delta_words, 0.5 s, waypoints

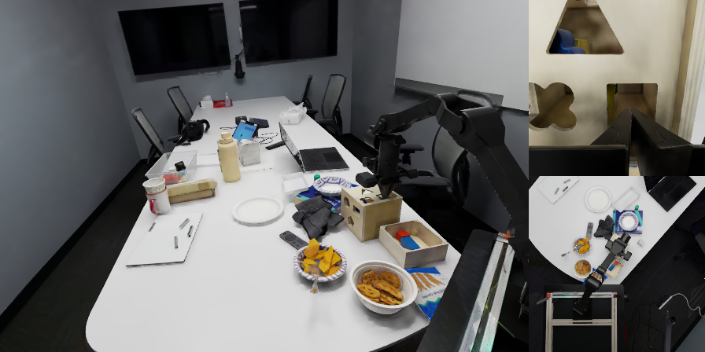R 349 463 788, -1 100 2, 97 0 23, 0. Camera 602, -4 41 91, 100 10 0

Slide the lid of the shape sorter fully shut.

R up 25 tipaway 0 open 41
